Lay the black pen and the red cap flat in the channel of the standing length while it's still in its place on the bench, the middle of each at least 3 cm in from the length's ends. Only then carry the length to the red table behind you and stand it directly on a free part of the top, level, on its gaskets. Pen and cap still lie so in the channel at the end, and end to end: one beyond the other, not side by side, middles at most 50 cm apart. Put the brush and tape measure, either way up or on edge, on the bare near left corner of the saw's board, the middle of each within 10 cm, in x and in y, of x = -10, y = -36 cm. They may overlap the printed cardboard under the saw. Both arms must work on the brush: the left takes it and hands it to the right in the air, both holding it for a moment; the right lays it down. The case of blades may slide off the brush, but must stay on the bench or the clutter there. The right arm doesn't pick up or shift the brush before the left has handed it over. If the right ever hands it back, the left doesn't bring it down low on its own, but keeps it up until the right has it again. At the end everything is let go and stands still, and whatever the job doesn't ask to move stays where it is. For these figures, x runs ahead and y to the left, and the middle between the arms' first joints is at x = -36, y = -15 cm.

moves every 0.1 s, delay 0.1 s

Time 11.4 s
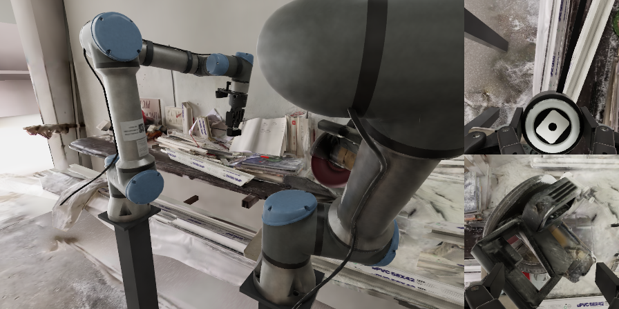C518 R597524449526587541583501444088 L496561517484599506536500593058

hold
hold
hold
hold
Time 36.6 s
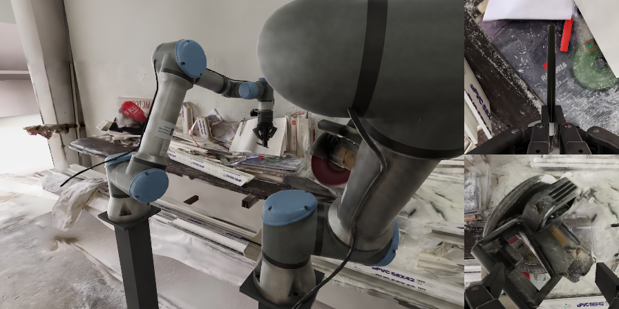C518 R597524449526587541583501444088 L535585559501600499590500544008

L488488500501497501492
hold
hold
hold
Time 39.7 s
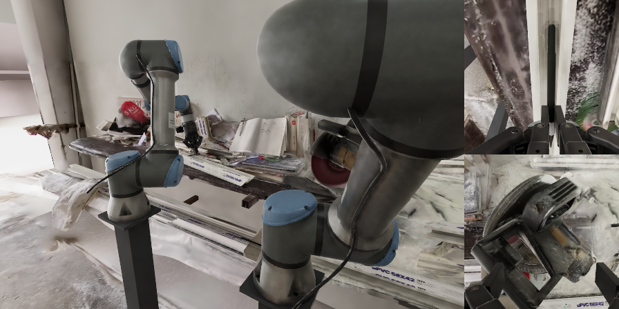C518 R597524449526587541583501444088 L446610591523595478570500572008

L500511500
L500505500
L500500500500500500514
hold
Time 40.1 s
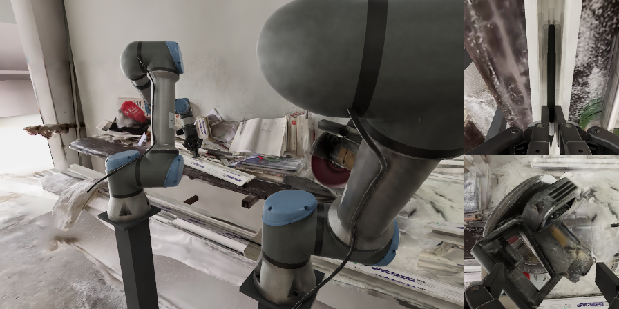C518 R597524449526587541583501444088 L446612591523595478570500572008

L500499500500500500514
L500499500500500500506
L504476499501501500500
L508454499502503501500
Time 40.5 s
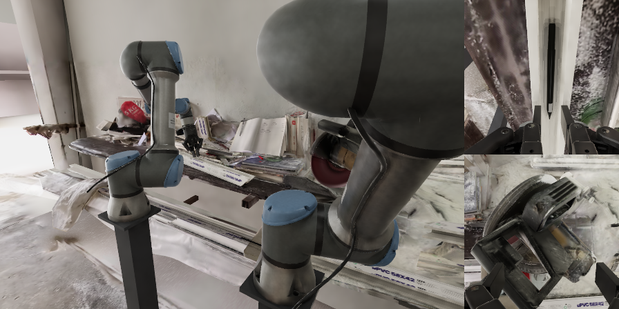C518 R597524449526587541583501444088 L447611591523595477570500572022

L523444496505509503500
L534452493507514504500
L544459491509518505500
L545460491510518505500
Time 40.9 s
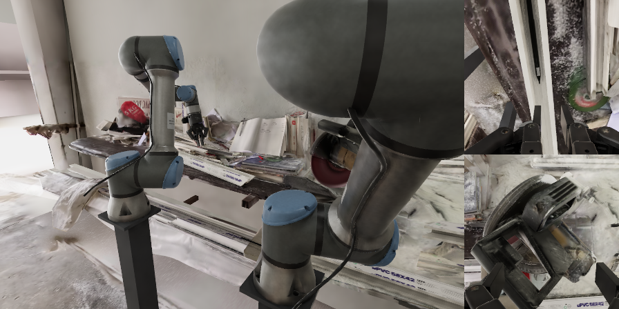C518 R597524449526587541583501444088 L455594589517597481578499563022

L546461491510518506500
L546461490510518506500
L529475494506512504500
L513489497503505502500
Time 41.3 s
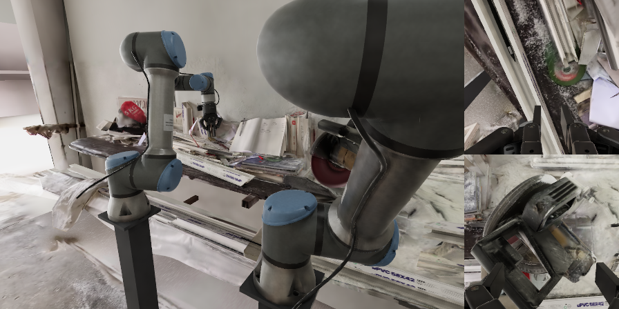C518 R597524449526587541583501444088 L472580586507599490590498544022

hold
hold
hold
hold
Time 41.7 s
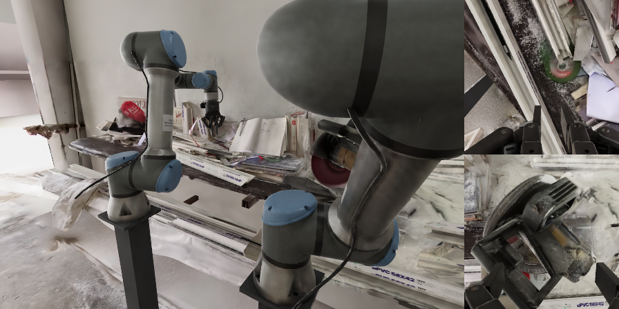C518 R597524449526587541583501444088 L473579586506599491591499542022

L513503501501501500500
L547512501502504501500
L593526496503508503500
L629538484504510504500
L641544469505510504500
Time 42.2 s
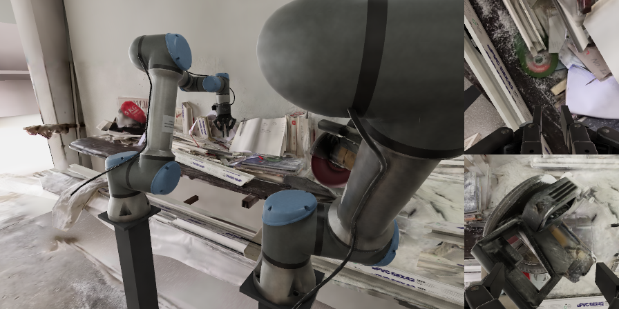C518 R597524449526587541583501444088 L494584585503600494593499536022

L627543460505509502500
L588532465504507501500
L541517481502503500500
L510505495
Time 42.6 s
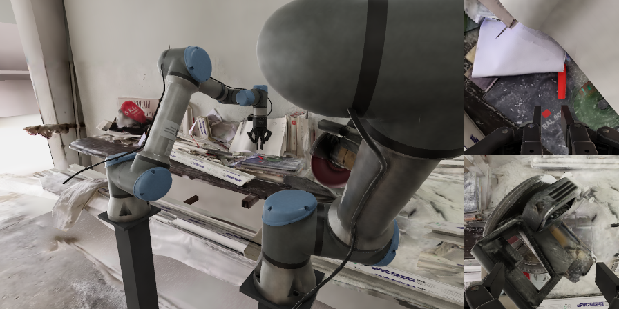C518 R597524449526587541583501444088 L536598573500600500597500526022

hold
hold
L499502500
L499502500
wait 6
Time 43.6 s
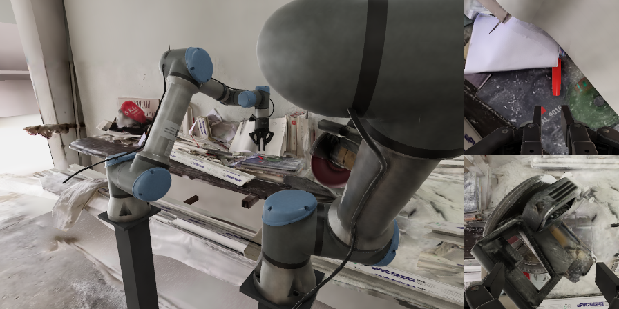C518 R597524449526587541583501444088 L536598573500600500597500526022

L501506502
L502511503
L503516504
L503516503
L503516503
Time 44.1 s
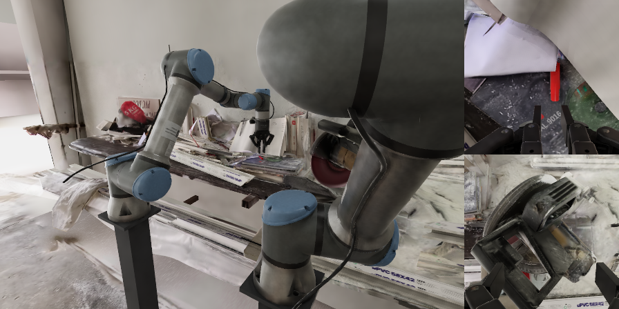C518 R597524449526587541583501444088 L537602574500600500597500526022

L503513503
L502512502
L502513501
L501512501
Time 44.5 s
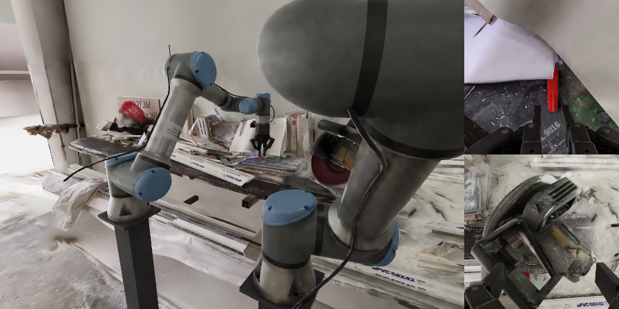C518 R597524449526587541583501444088 L538607575500600500597500526022

L501512500
L500506500
L500503500
hold
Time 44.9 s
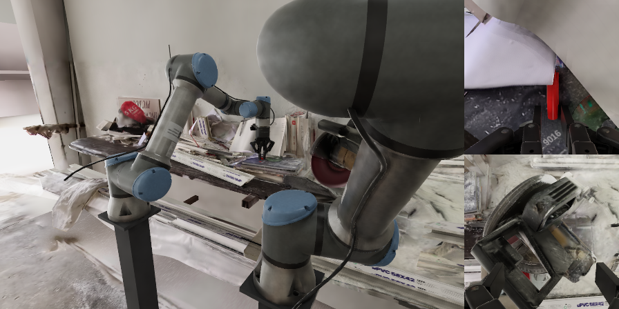C518 R597524449526587541583501444088 L538611575500600500597500526022

hold
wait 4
L500500500500500500478
L500500500500500500478
L500500500500500500478
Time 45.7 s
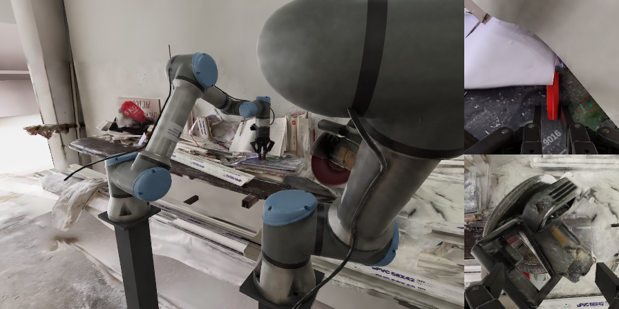C518 R597524449526587541583501444088 L538611575500600500597500526015

L500500500500500500493
L500500500500500500493
L500500500500500500493
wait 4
L500498499
L500496499
L500495493
L500494488
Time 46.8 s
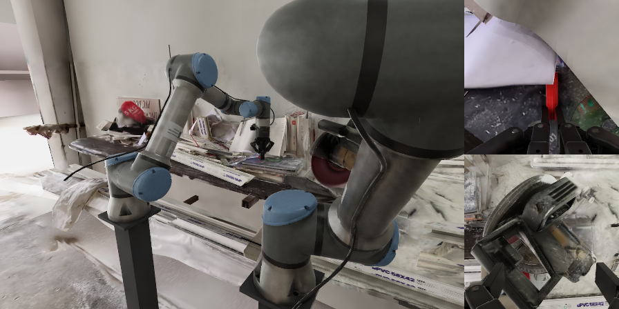C518 R597524449526587541583501444088 L538611575500600500597500526008

L499496484
L499497484
L499498484
L500497487
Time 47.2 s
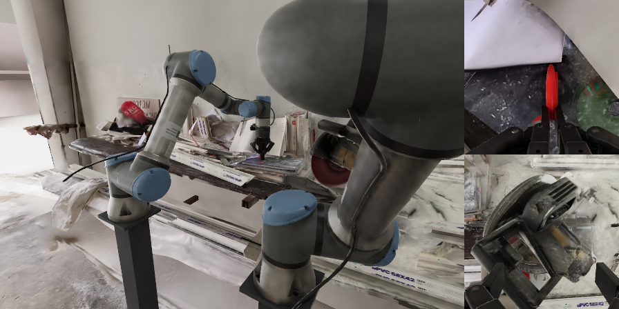C518 R597524449526587541583501444088 L537610570500600500597500526008

L497477487
L496457486499499500493
L481448489495494497493
L470454497491489495492
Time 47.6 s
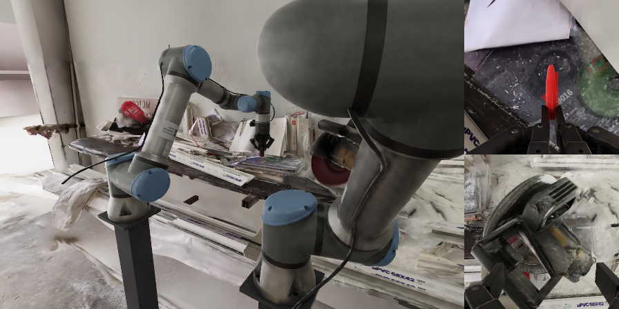C518 R597524449526587541583501444088 L536601564500600498596500527008

L459462503489485493493
L459464504489485493492
L458466505489485493492
L457465505488485493493
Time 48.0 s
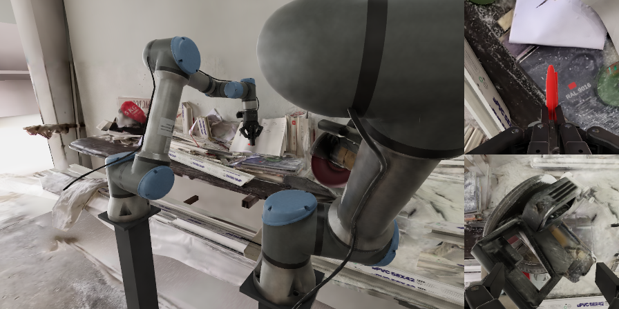C518 R597524449526587541583501444088 L522587565510599486590497543008

L458466504488485493492
L458466504488485493492
L473478503493491495492
L488489502497496498493
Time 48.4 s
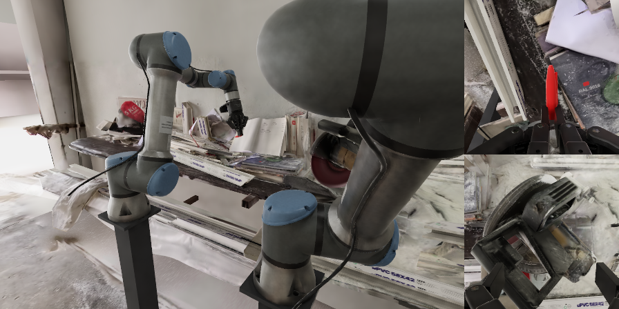C518 R597524449526587541583501444088 L507575566522594475580497559008

hold
hold
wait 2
L490508503499499500493
L463528508496496499493
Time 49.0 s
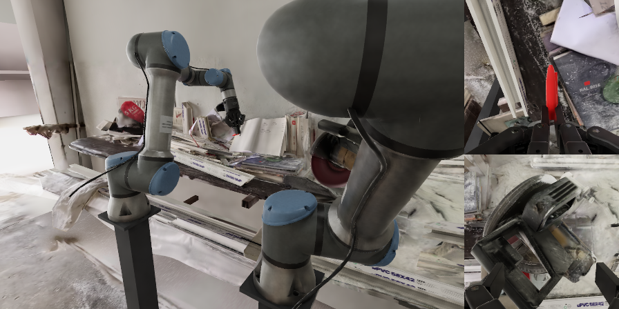C518 R597524449526587541583501444088 L505574567523594474579498561008

L432552511493492497493
L414564506492489495493
L419560497493490494493
L443542493495493496493
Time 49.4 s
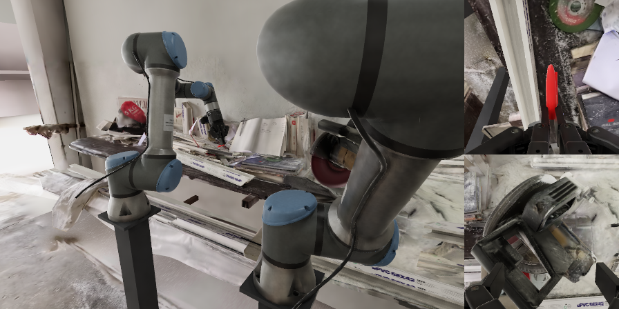C518 R597524449526587541583501444088 L478595569531590468572500570008

L473519496497497498493
L494504499
hold
hold
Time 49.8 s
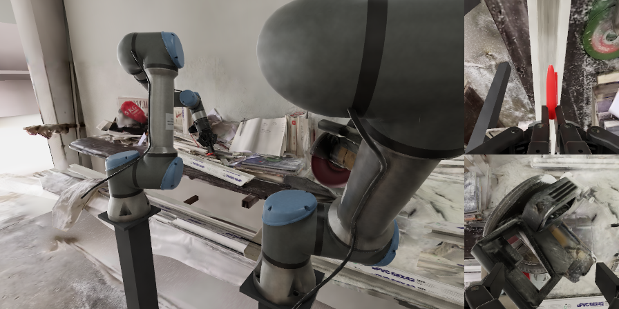C518 R597524449526587541583501444088 L472599568533588467570500572008

hold
L500507500
L499513500
L499517499
L499517498
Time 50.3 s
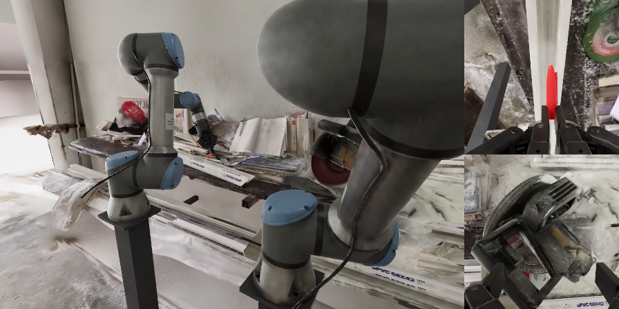C518 R597524449526587541583501444088 L472603568533588467570500572008

L499516498
L499516499
L499515500
L500516500
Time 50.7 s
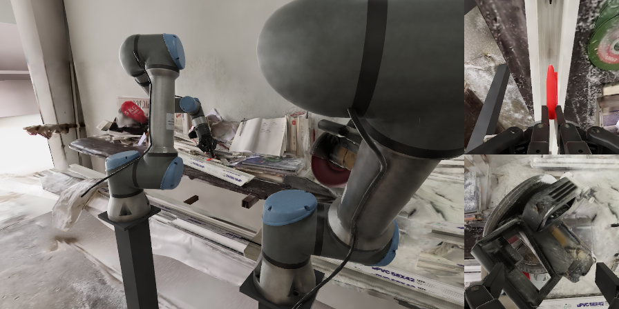C518 R597524449526587541583501444088 L471608567533588467570500572008

L500516499
L500510499
L500505499
L500500499500500500514
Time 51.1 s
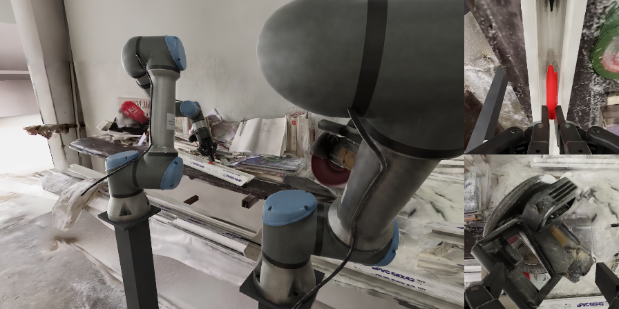C518 R597524449526587541583501444088 L471612567533588467570500572008

L500500499500500500505
L500499500500500500518
L500498500500500500509
L500478502502500501512
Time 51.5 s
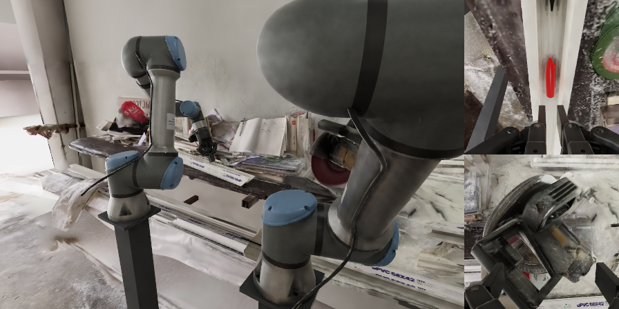C518 R597524449526587541583501444088 L471612567533588467570500572019

L501458505503501502500
L503449513508503507500
L505456519510504510500
L506465523513505513511
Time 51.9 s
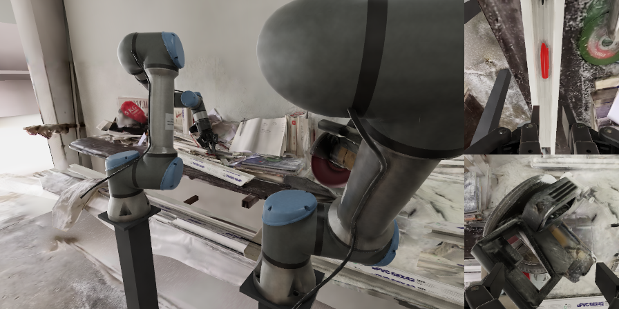C518 R597524449526587541583501444088 L472599570528592471571500570025

L505469524513505513511
L505471523514506513521
L506470524514506513512
L506470524514506513522
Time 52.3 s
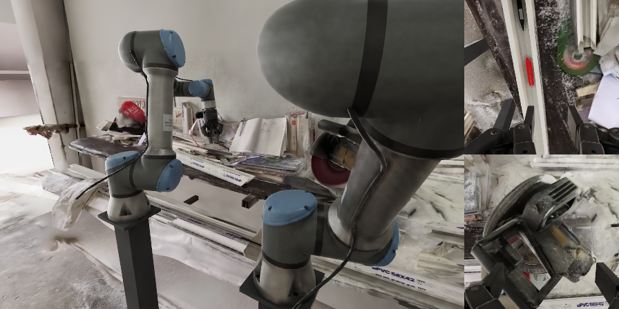C518 R597524449526587541583501444088 L474588578511598486576501565041

L506471524513506513512
L503483515508503508511
L502492507503501503500
hold
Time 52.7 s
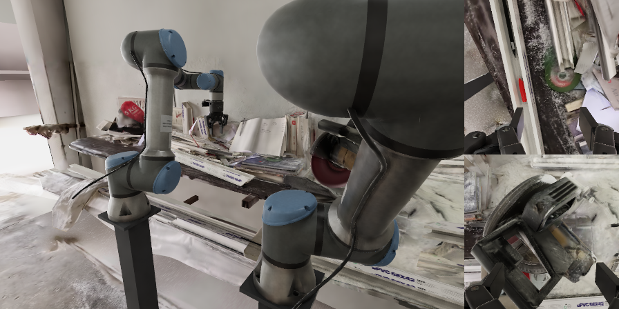C518 R597524449526587541583501444088 L476579585497600499579503561058

hold
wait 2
L502503513501501501500
L510512544503502503500
L519525581506503506500
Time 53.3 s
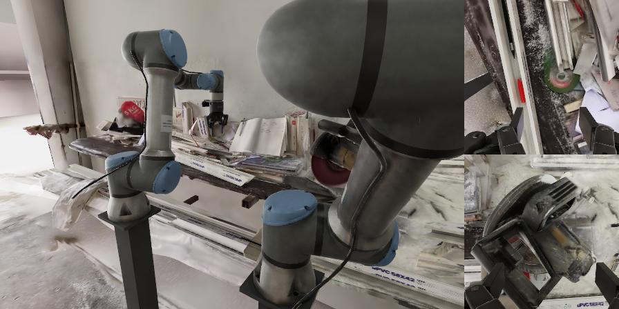C518 R597524449526587541583501444088 L476580591496600500580503560058

L525538601508503508500
L524543595508503508500
L517535566505502505500
L509518530502501502500
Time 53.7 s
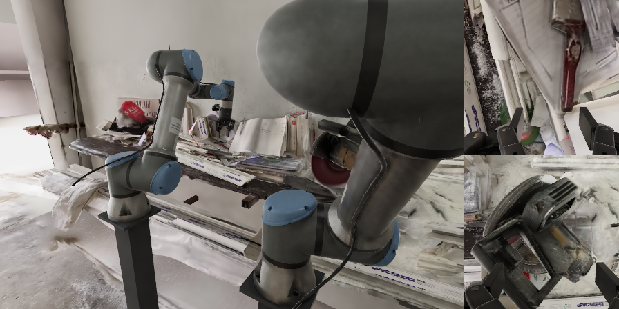C518 R597524449526587541583501444088 L484592621488599508581505558058

L502505507
hold
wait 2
L498505503500501500500
L496510505500502500500
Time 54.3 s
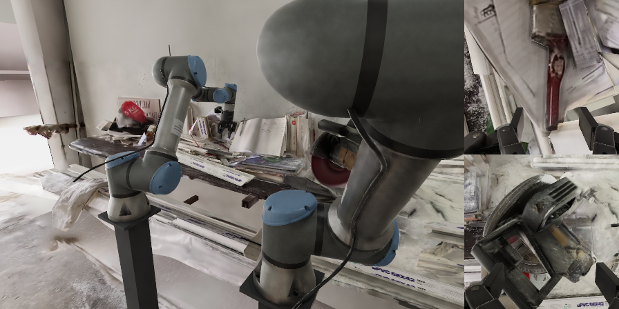C518 R597524449526587541583501444088 L485595626487599509582505558058

L495514507500503500500
L495515507500503500500
L495515508500503500500
L495513507
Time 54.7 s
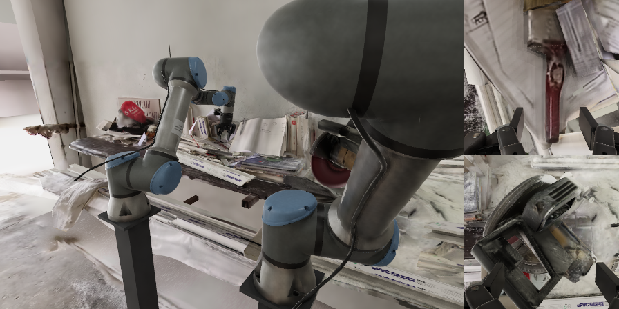C518 R597524449526587541583501444088 L483600629487599510584505554058

L497514504500502500500
L498515502
L499512500
L500510500
